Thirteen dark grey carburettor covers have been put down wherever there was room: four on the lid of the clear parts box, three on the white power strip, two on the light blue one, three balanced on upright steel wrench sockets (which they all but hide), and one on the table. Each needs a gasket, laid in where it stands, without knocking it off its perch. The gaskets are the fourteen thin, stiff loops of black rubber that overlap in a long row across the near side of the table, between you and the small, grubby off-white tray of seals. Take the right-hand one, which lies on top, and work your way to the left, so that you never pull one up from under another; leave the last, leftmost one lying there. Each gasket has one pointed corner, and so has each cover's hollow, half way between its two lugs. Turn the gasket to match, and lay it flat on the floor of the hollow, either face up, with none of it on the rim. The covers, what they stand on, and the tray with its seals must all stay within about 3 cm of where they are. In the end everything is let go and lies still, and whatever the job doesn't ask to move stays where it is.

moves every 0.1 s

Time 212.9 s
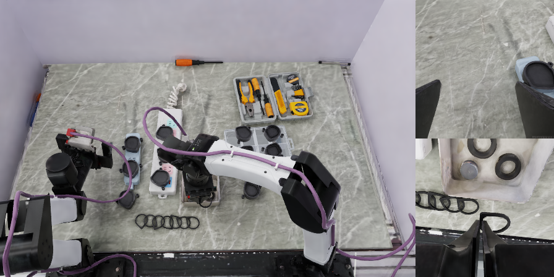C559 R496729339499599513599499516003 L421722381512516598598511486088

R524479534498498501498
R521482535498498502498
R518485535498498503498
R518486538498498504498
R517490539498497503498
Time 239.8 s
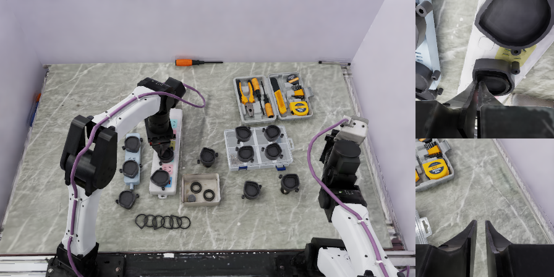C559 R592708372537530588593493463011 L466736377485599505596513523002

L502492503
L502494502
L502498501
hold
hold
hold
hold
L502500501
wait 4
L501500502
L501500502
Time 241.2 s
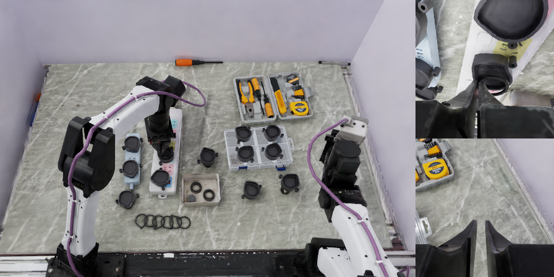C559 R592708372537530588593493463010 L467734377487599507597511523002

L501500502
L501500502
L501501502
hold
hold
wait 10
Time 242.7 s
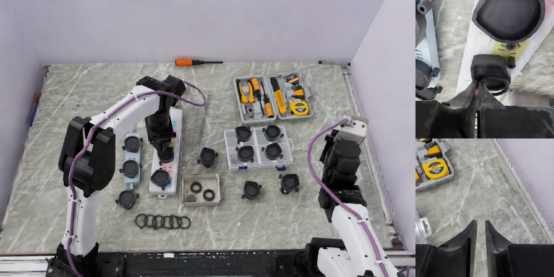C559 R592708372537530588593493463010 L467734377487599507597511523002

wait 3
L499502500499500501498
L498505500
L497507499498500501498
L497506499
L497504499
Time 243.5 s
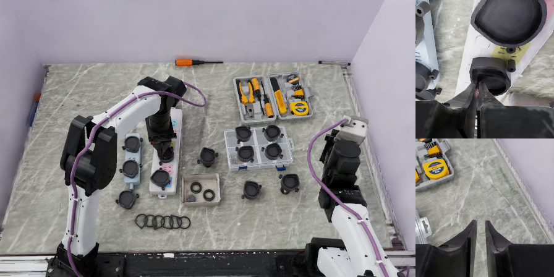C559 R592708372537530588593493463010 L467735377486599506597512523002

L497502499
L497502499
L497502499
L497502499
L498502499
L498502499
L499502498
L499502498
L499501498
L499501498
L499501498
L499501498
L499501499
L499501499
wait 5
L498500500
L497500500
L497500499
L498500499
L498500499
L497500499
L497500499
L498500499
L497500499
L497500499
L498499499
L498499499500500501514
L498499500500500501508
L498499500500500500506
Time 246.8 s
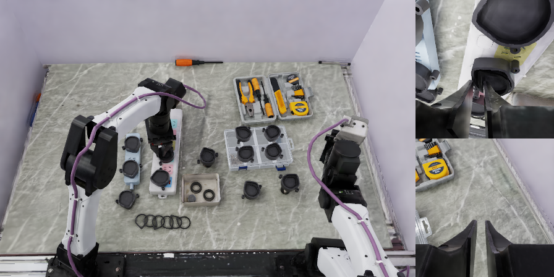C559 R592708372537530588593493463010 L466736376486599505597513522011

L500497504
L500496504
L500496504
L500496504
L501485504
L502474505503500499500
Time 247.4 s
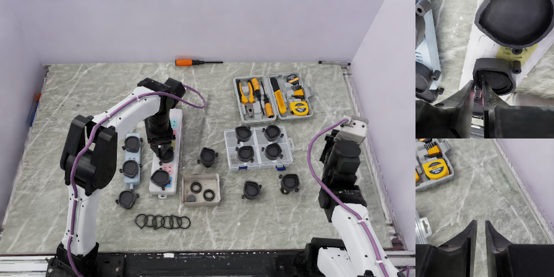C559 R592708372537530588593493463010 L466736376486599504597513522010

L506474492503499498500
L510478478502499498500
L513483461501498497500
L516486453500497497500
L521489451501497496500
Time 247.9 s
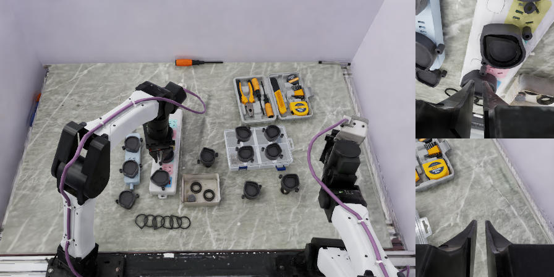C559 R592708372537530588593493463010 L466731368485599504597513522010

L523492454501496495500
L522494454501495495500
L522495457502494494500
L523495457502494494500
L523496457502494493500
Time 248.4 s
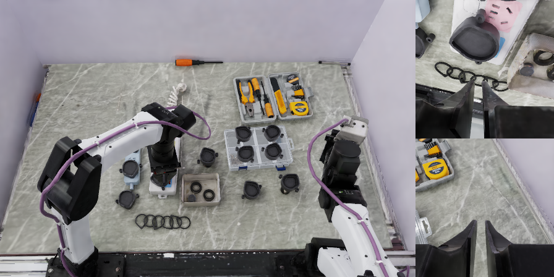C559 R592708372537530588593493463010 L472730348487599502597512523010

L521496464501494494500
L520500463501494494500
L520502463500493494500
L518507460500493494500
L519509462499493493500
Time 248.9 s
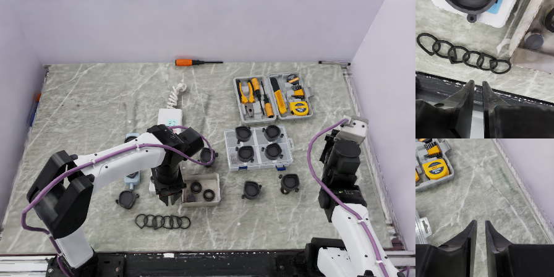C559 R592708372537530588593493463010 L476731334490599500596510526010

L517513471500493492500
L516516478500493492500
L514512487500494493500
L513511492501495494500
L513510495501496494500
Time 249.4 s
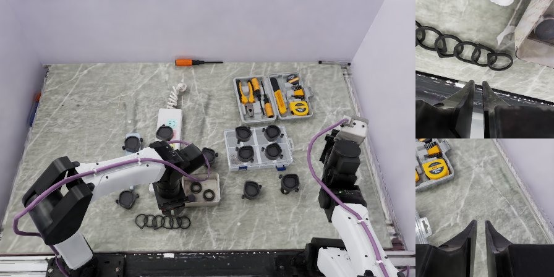C559 R592708372537530588593493463010 L479737327493600499595507531010

L510512495501497495500
L509509494500498496500
L508508496500498496500
L508508496500498497500
L506511495
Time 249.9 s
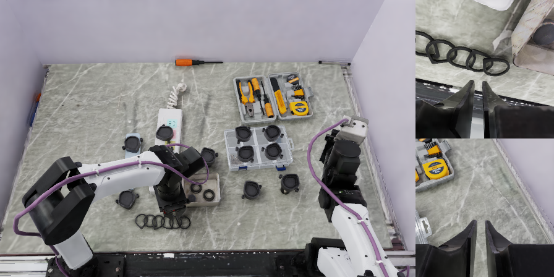C559 R592708372537530588593493463010 L480740327496600500595504532010

L505512495
L505512495
L505510495
L505508495
L504507494
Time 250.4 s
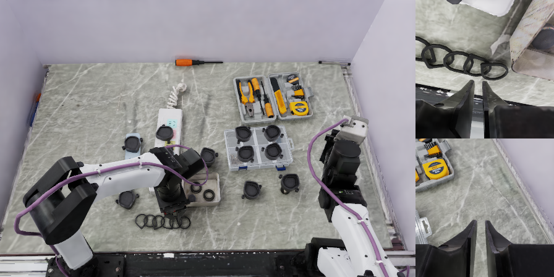C559 R592708372537530588593493463010 L480742327497600501595502532010

L503506494
L503506493
L503506493
L503505494
L502503496
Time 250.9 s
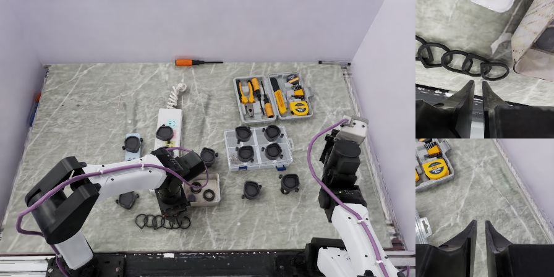C559 R592708372537530588593493463010 L481743326497600499594503533010

L501501499
hold
hold
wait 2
L500503500500500500506
L501506500500500500506
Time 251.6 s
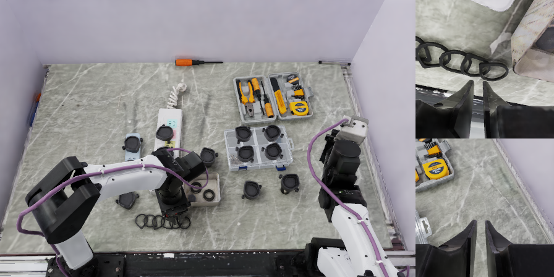C559 R592708372537530588593493463010 L481743326497600499594503533013

L501509500500500500505
L502510500
L502510500
L503509500
L503506500
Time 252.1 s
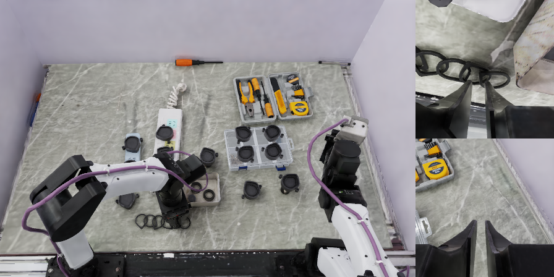C559 R592708372537530588593493463010 L481747325497600499594503534015

L502504500
L502502500
hold
hold
hold
hold
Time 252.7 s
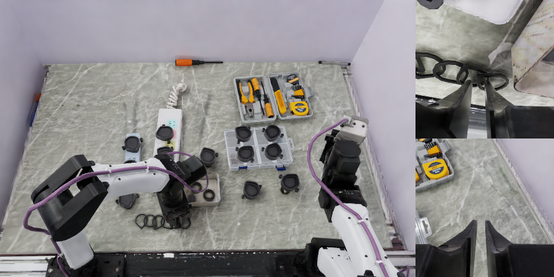C559 R592707372537530588593493463010 L481748325498600499594503534015

L500500500500499500484
L500500500500499500484
L500500500500500500491
hold
hold
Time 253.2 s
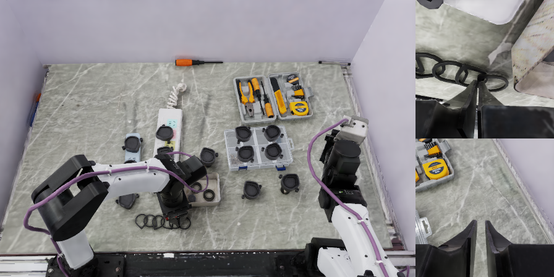C559 R592707372537530588593493463010 L481748325497600499594503534003

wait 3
L500489501501500499498
L502478502502500498498
L500466504501496498498
L500454507501492497498
L496446519501487497498
L489444529501483497498
L478456538500479499498
